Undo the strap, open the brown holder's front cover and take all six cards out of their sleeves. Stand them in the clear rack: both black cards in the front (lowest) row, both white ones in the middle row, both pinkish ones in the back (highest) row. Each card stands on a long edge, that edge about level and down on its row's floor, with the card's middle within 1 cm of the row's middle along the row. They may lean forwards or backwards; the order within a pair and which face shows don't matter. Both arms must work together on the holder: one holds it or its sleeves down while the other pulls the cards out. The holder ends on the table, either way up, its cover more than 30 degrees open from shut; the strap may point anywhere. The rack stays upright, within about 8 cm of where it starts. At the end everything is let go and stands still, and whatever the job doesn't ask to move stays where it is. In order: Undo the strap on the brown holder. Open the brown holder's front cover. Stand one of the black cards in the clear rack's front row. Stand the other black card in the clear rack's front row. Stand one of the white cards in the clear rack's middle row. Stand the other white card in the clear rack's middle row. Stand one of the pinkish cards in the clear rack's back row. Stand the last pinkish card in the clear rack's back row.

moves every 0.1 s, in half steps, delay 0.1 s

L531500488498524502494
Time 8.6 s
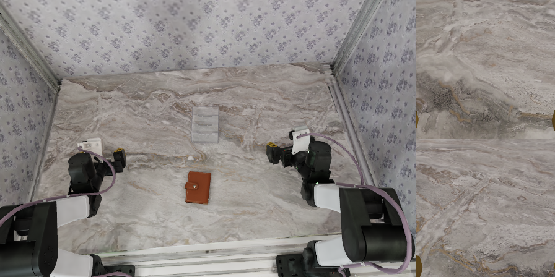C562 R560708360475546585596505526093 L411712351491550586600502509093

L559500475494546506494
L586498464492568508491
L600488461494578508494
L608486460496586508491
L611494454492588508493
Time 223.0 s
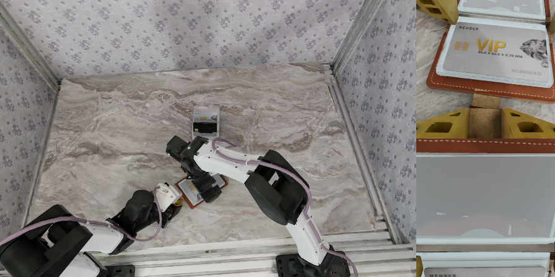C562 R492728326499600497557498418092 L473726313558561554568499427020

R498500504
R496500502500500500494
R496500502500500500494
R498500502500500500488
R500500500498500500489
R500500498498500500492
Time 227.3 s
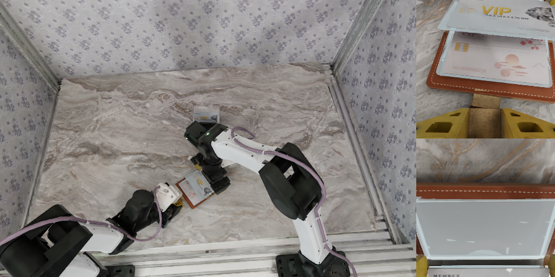C562 R498725330486598488557498418084 L474726313559561553568499426020

R523500519506498494500
R527498521509500488500
R527498521513500485500
R529496522515500481500
R527496519513500483500
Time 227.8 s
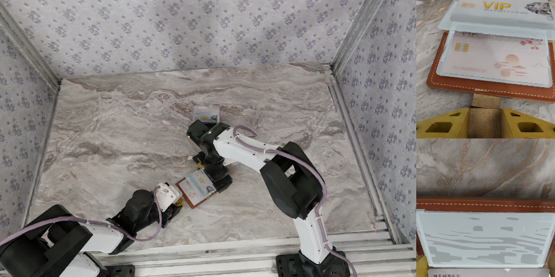C562 R500726332488599489558498418084 L473726313559561553568499426020

R521496515511500487500
R517494513509500488500
R515494513507500488500
R515494511507500490500
R515494511507500490500
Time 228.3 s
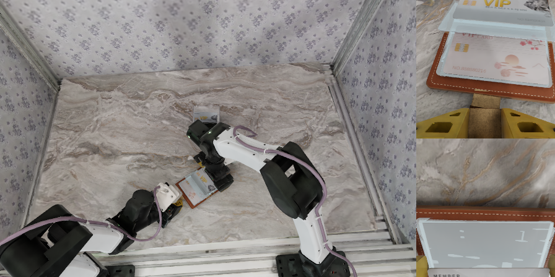C562 R501726333491599491558498418084 L473726313559561553568499426020

R513494511507502490500
R510494509504502492500
R506494504
R502494504
hold
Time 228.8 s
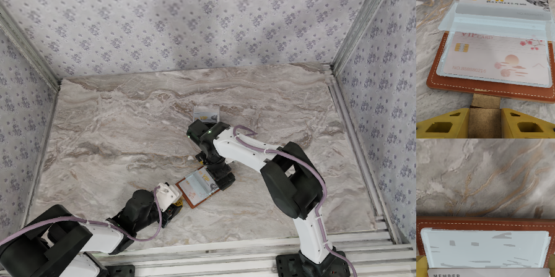C562 R503725334495600494558498418084 L473726313559561554568499426020

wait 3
R496502498
hold
hold
R506504504504500494500
R512504509511500487500
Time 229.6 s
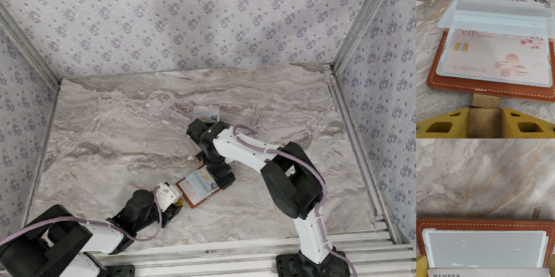C562 R503725335496600495557498418084 L473726313559561554568499427020

R519504513513500483500
R523506517513500483500
R521506517511498485500
R519506515507498488500
R519506515504498492500
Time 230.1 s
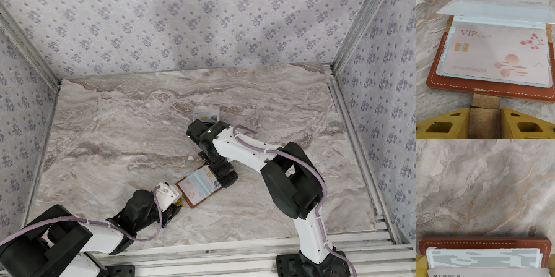C562 R507725337504600500556498417084 L473726313558561554568500427020

R519506517
R521496521500496504500
R529488526496496508500
R521464525498480508500
R503440516500464506500
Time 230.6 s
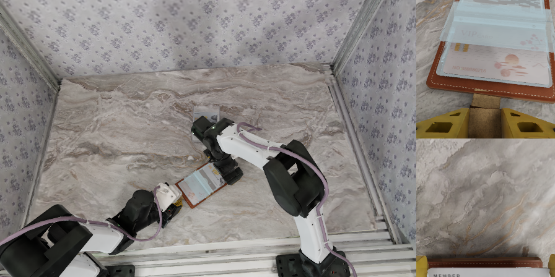C562 R514724341507600500556496417084 L473726313558561554568500427020

R477432517514452499500
R467438520526448493500
R465458522539448484500
R464470528545450478500
R462474542553454477500
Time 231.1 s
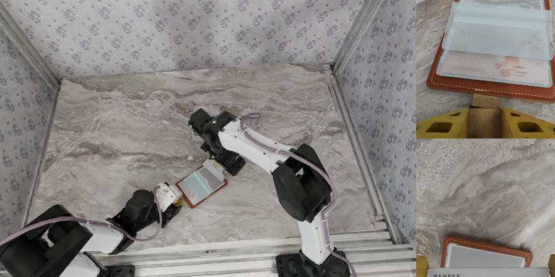C562 R511714343510599512574501433084 L473726313558561554568500427020

R461474554561456479500
R459476558563456481500
R457472562565456481500
R450466565567456483500
R446460567571456486500
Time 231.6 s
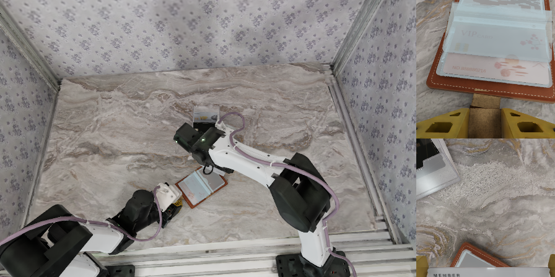C562 R506710348519587546591501459084 L473726313558561554568500427020

R445456565571456486500
R441450565571456486500
R437444565573456488500
R435440563573456490500
R445444549558468497500
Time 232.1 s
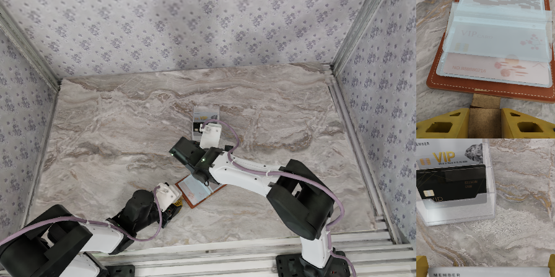C562 R501708355515568572599496484084 L473726313558561554568500427020

R454444540544480506500
R460446530533490512500
R469458518525494513500
R475468513519496513500
R478472509517498513500
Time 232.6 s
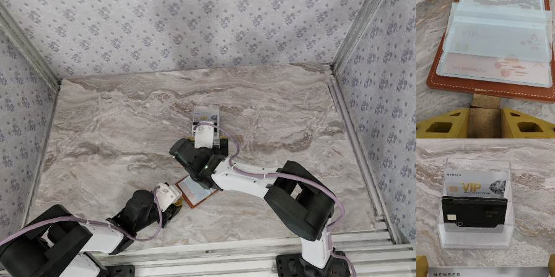C562 R497704360509555583600493494084 L473726313558561554568500427020

R480476507515498513500
R482476509513498515500
R485480509509500513500
R487482509507500512500
R490488507506500508500
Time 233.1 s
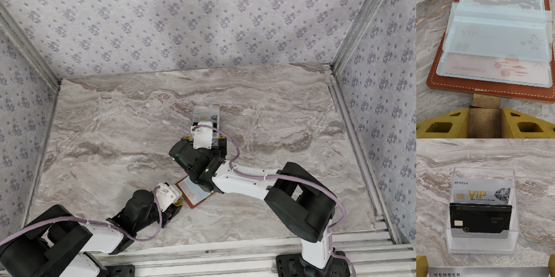C562 R495702360506551586600496495084 L473726313558561554568500427020

R494492506504500506500
R496496504
hold
hold
hold
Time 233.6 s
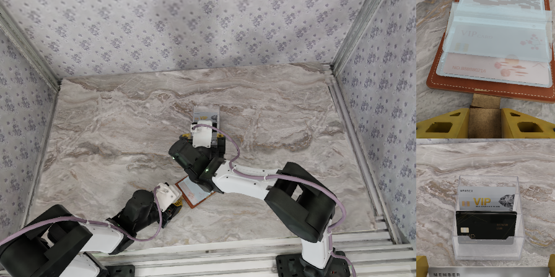C562 R494700361505549587600499495084 L473726313558561554568500427020

R503496526504502504500
R507490550510506509500
R508486573515506513500
R509486589517508515500
R505492594517508517500
R497500592515504515500
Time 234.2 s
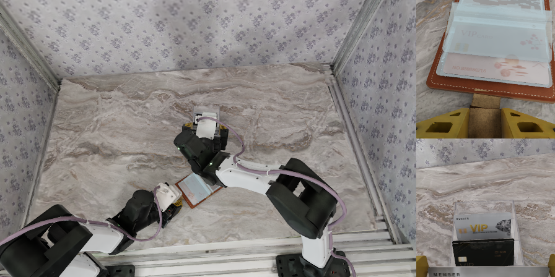C562 R497695369506542591599506491084 L473726313558561554568500427020

R495506590515502515500
R493506590513502515500
R493508590515500515500
R492508584513500515500
R491516562509496511500
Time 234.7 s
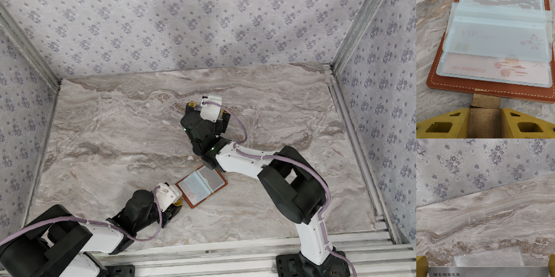C562 R499691386509531595597518485084 L473726313558561554568500427020

R488530537504494506500
R487542519500492504500
R485554511498492502500
R488566505496492500500
R490568503492492498500
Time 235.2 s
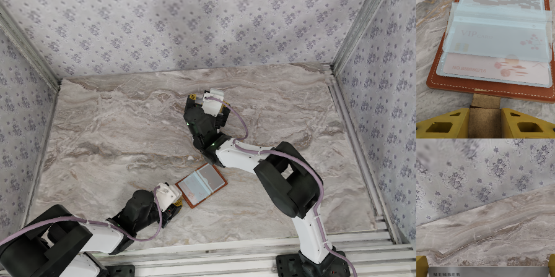C562 R499689390508526596596523486084 L473726313558561554568500427020

R494572500492494496500
R496572500490494495500
R498570500490494495500
R502572498490494495500
R502572498492494496500
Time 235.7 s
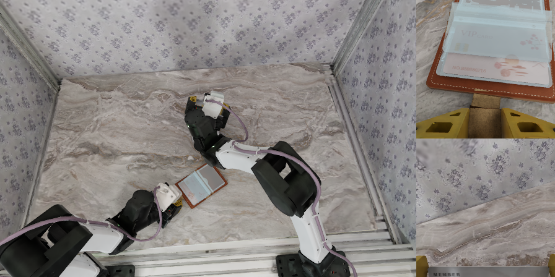C562 R499692389508526596596523486084 L473726313558561554568500427020

R500568498492494496500
R500566500492494496500
R502566500492494496500
R502564500490494495500
R500562500490494493500
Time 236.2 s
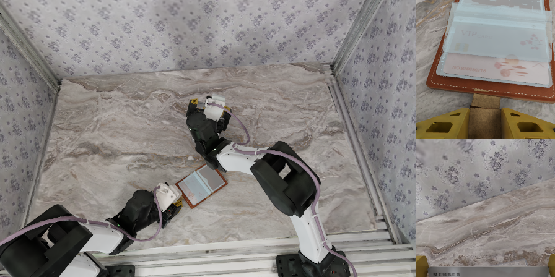C562 R500694388508525596596524486084 L473726313558561554568500427020

R498558502490494495500
R496558502490492495500
R496558502490492495500
R496558502490494495500
R498552502492494494500
R500534502494496496500
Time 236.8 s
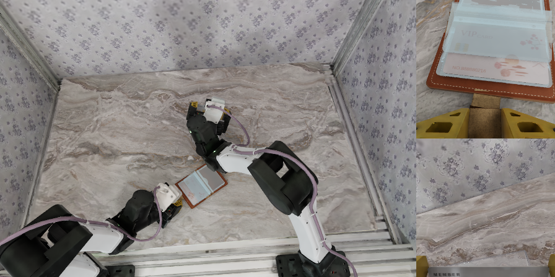C562 R500699388507528596597522487084 L473726313558561554568500427020

R502510504
R502494504
R502492504
R502494502
R500494502
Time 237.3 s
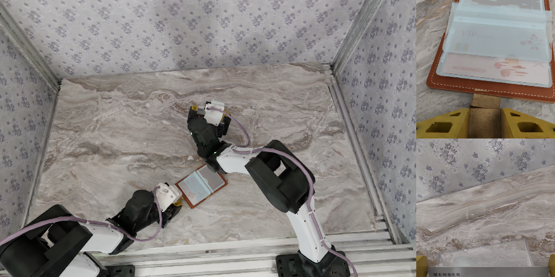C562 R500703388505530595597520488084 L473726313558561554568500427020

R500494502
R500494502
R500494502
R500494502
R500494500
R500496500
R500496500
R500496500
R498502500500500496500
R494506498501498490500
R492512496501498486500
R488520495501496484500
R488526493499496482500
R488530493499498482500
R492522494499498486500
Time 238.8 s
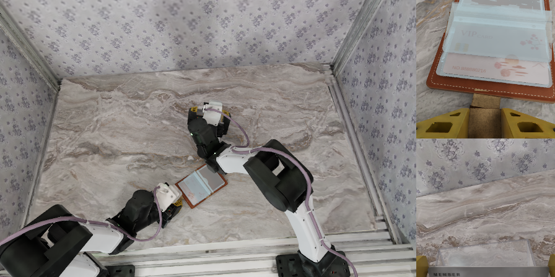C562 R499704388505529595599513491084 L473726313558561554568500427020

R488520493499498486500
R486518491501498486500
R486518491501498488500
R483520489501498486500
R483520489501498486500
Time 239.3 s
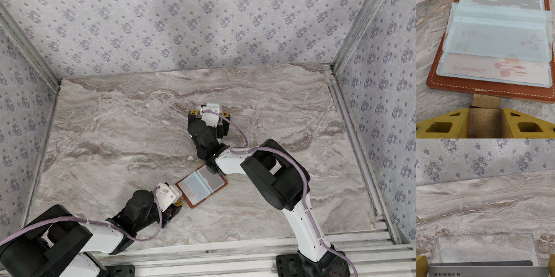C562 R499708388506530595600504492084 L473726313558561554568500427020

R481516489501498488500
R482512491500498492500
R484504493
R486506491
R486506491
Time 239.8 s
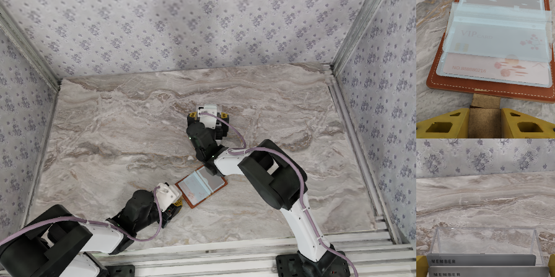C562 R499709388507530595600499493084 L473726313558561554568500427020

R486506491
R486506493
R490506495
R496506498
R500506498
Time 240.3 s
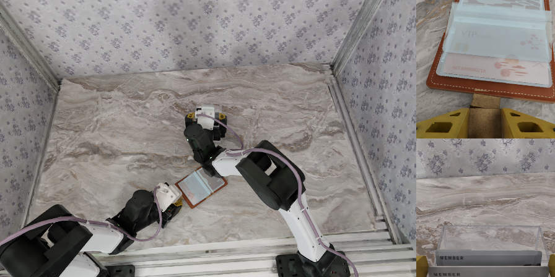C562 R497709387507529596600499493084 L473726313558561554568500427020

R500506498
R500506498
R500506498
R500506498
R500506498
R500506498
R500506498
R500504498
R500504498
R500504498498500500514
R500504500498500500509
R500504498498500500507
hold
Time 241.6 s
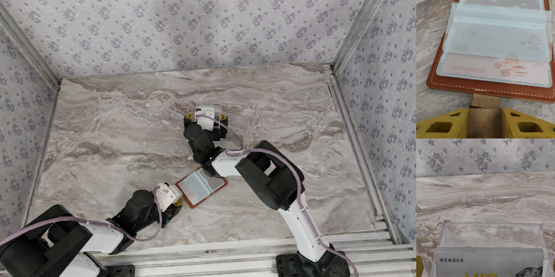C562 R497710387507529595600499493092 L473726313558561554568500427020

R502496500
R502496500
R502480492
R501466484
R500450464
R499434446
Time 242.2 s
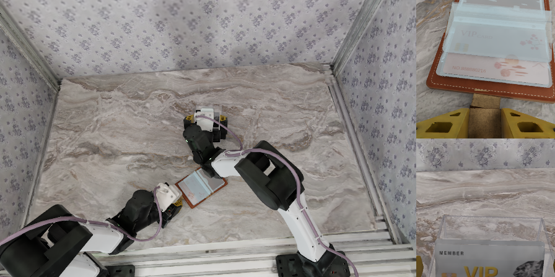C562 R496712385507532595600496494092 L473726313558561554568500427020

R502426426504498502500
R508428418502496502500
R516444433
R521462435494490496500
R526474429488484491500
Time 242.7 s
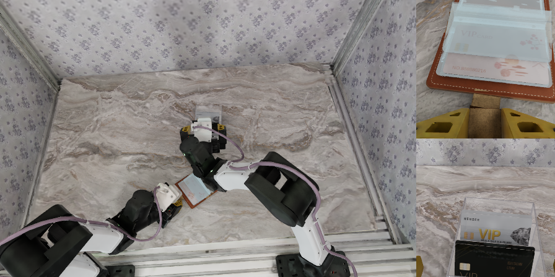C562 R495704371501534594600495501092 L473726313558561554568500427020

R525482439488484491500
R513480435486476491500
R508484426482470491500
R509488434485474489500
R508488430483470489500
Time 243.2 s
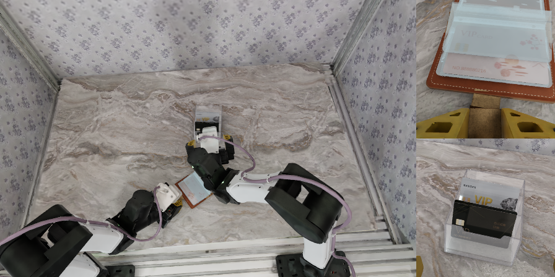C562 R499704357492544590598489514092 L473726313558561554568500427020

R508492424481468487500
R512498433483472487500
R510496426483470487500
R510498420481468485500
R514500431483472485500
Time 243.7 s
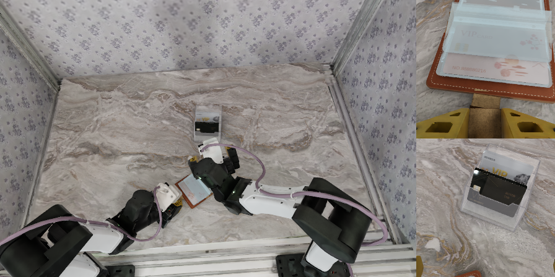C562 R499705346482553583594485530092 L473726313558561554568500427020

R512498425481470485500
R516504419479468485500
R518506429483472485500
R516510425481468485500
R514514423477466483500
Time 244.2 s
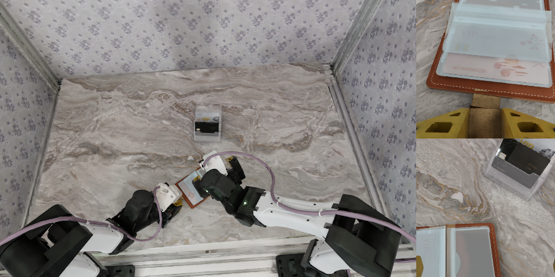C562 R501705331473564571586483548092 L473726313558561554568500427020

R503526434481472485500
R493534452489482489500
R485544475494490494500
R483548489496494496500
R482540499
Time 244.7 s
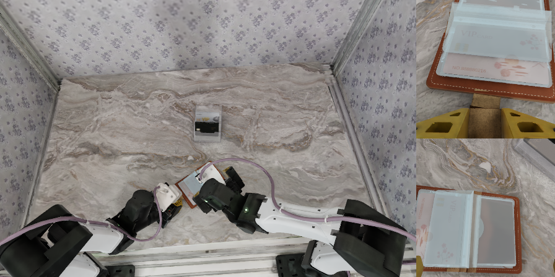C562 R499713322472573562578480560092 L473726313558561554568500427020

R480514503504498508500
R476504505505498510500
R478502505505500510500
R478506505503500510500
R480504507503500510500
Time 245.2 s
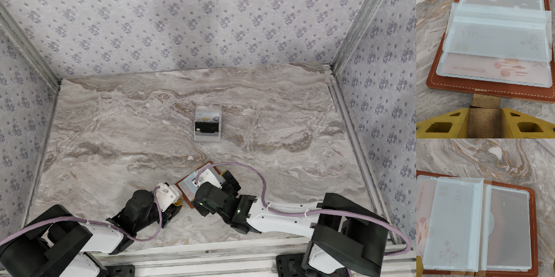C562 R497718322472574561577479561092 L473726313558561554568500427020

R478500509505502510500
R478500509505502510500
R478498509505502510500
R481488511505502512500
R483482511505502512500
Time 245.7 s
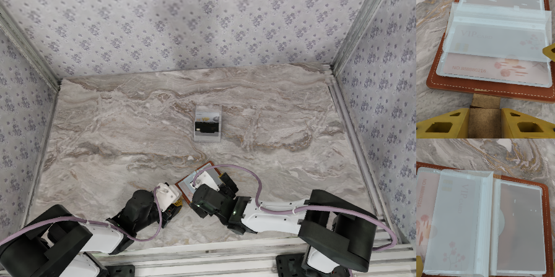C562 R496721322472575560576479561092 L473726313558561554568500427020

R483480511505502512500
R485480511505502512500
R485480511505502510500
R487482509505502510500
R492486508504502506500
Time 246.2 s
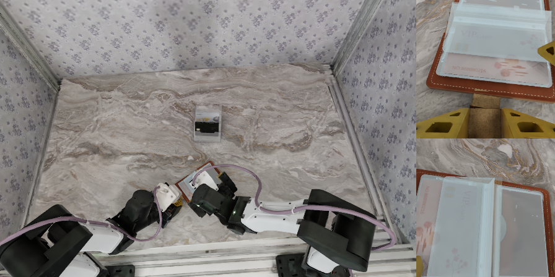C562 R495720322470573561577480561092 L473726313558561554568500427020

R494490506
R498492504
R500494504
R500494504
R500494502
R500494502
R500494502
R500494502
R500496502
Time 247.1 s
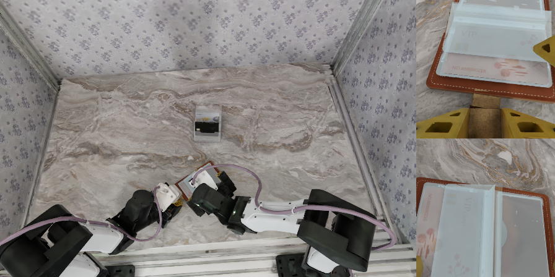C562 R494719323469572562578482560092 L473726313558561554568500427020

hold
R500504500
R500508502
R500514502
R500518502
R502526500
R504534500
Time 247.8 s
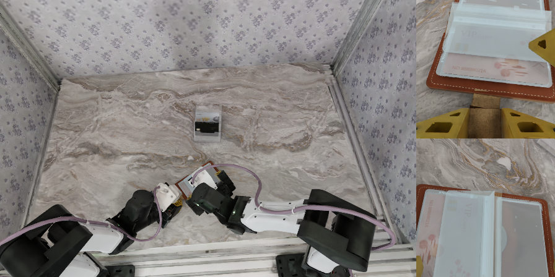C562 R493718324467570563578482560092 L473726313558561554568500427020

R508542498
R510544499496500494500
R512540497496500494500
R514536495496500494500
R514532495496500494500
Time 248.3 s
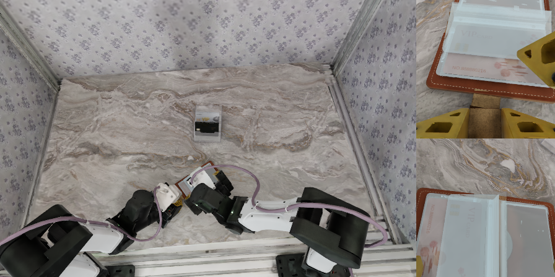C562 R492720324467570563578483560092 L473726313558561554568500427020

R516534493496500494500
R518534493496500492500
R518536493496500492500
R518532493496500492500
R512520495496500494500
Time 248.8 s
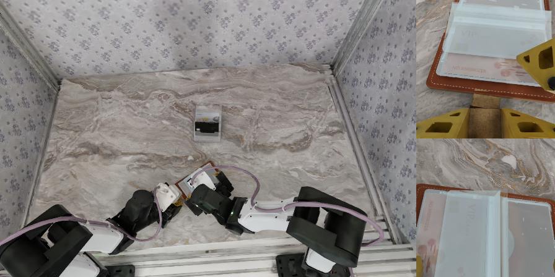C562 R493723323468571563578482560092 L473726313558561554568500427020

R504506498
R502504498
R502504498
R502504498
R502504498
R502504498
R502504498
R502504498
R502504498
R502504498
R502504498
R508502500
R512502505
R516502507
R522502509
R525498511
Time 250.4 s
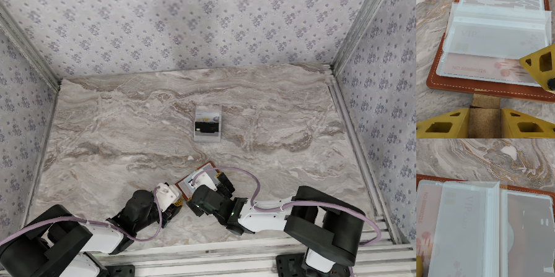C562 R494723324468571562578483560092 L473726313558561554568500427020

R526494509
R529486512
R533478512
R539472516504500494500
R545470518504502494500 L498506498
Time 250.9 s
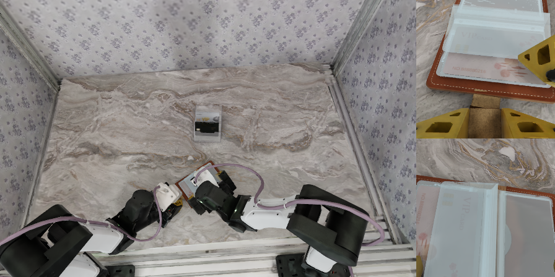C562 R494723325465572560577486562092 L473726314558560554568500427020

R551472521504502492500 L498506498
R557474523505504490500 L498506498
R553484521503504488500 L498506498
R547494514503506486500 L498504498
R542502508503506486500 L498504498
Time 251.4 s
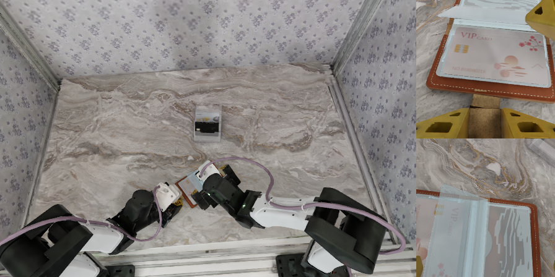C562 R497717327462570560577488563092 L473726314558560554568500427020

R540504508503506484500 L498504498
R540504508503506484500 L498504498
R540504508503506484500 L498504498
R536506506503506486500 L498504498
R530508504501506488500 L498504498
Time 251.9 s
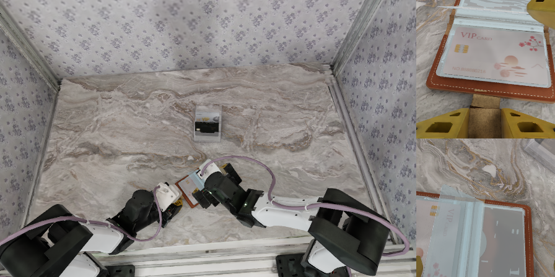C562 R498716328462570561577487562092 L473726314558561554568500427020

R524514501501504488500 L498504498
R520516499499502490500 L498504498
R518518497497502490500 L500504498
R516518497496502492500
R516518497496502492500
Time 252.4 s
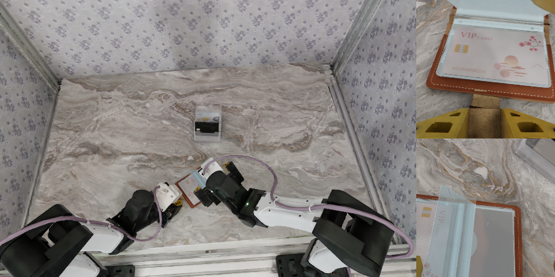C562 R499715329464569563578485561092 L473726314558561554568500427020

R514518495496502492500
R514518495496502492500
R514518495496502492500
R514518495496502492500
R514520495496502492500
R512520495496500492500
R520510501496500492500
R528502505496500492500
R537500512496500492500
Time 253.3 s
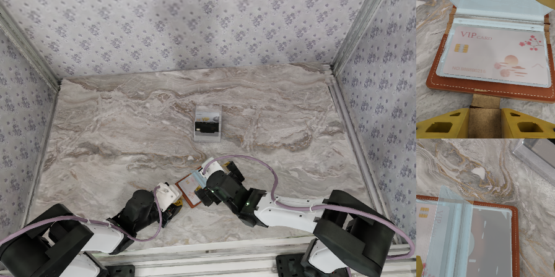C562 R501714330466569564578483560092 L473726314558561554568500427020

R537500512494498494500
R537510512492496496500
R534518510492492498500
R520526503492488504500
R496518504493482512500
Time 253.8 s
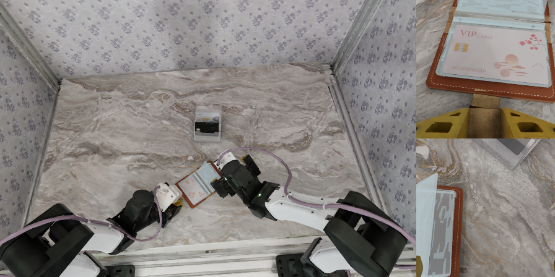C562 R516717335479573565580475554092 L473726314558561554568500427020

R469498518501480526500
R457494526504480530500
R443466523508480534500
R429432524512480537500
R417418520508490536500
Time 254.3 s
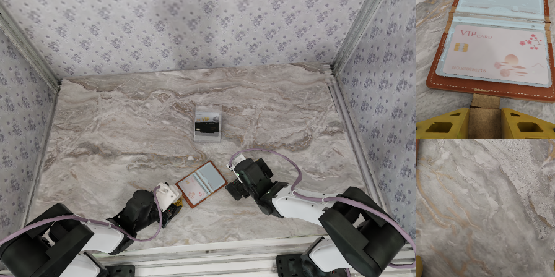C562 R526725335485579560579473556092 L473726314558561554568500427020

R413412513504502536500
R405418511496514534500
R406428503492528534500
R410440495486536531500
R420456490483542527500
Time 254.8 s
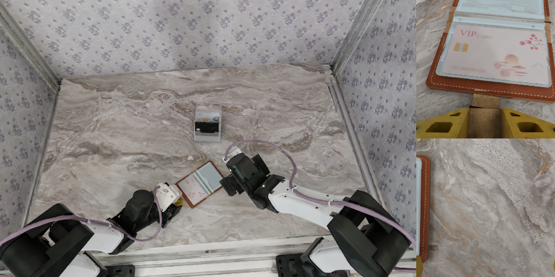C562 R521716336489581558585477547092 L473726314558561554568500427020

R427470486479546525500
R429474482479548523500
R427474480479548523500
R427474478479548523500
R429478476477550523500
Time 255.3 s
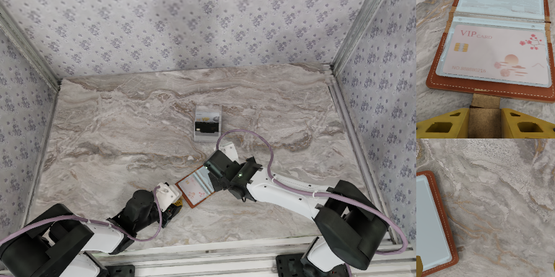C562 R517714334504587549595480526092 L473726314558561554568499427020

R429484474477550523500
R429492474479552527500
R427500472480552529500
R425506472480552533500
R417510474480552537500
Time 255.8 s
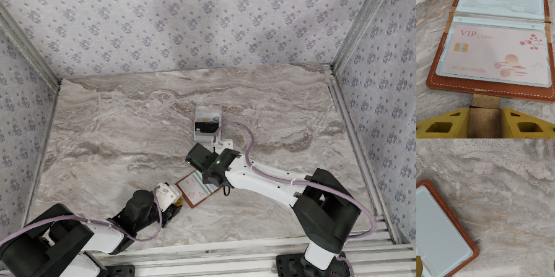C562 R513713333518591536598483494092 L473726314558561554568499427020

R413512471480554539500
R409514471480554539500
R409514469478554539500
R407516469478552539500
R408516467478554539500
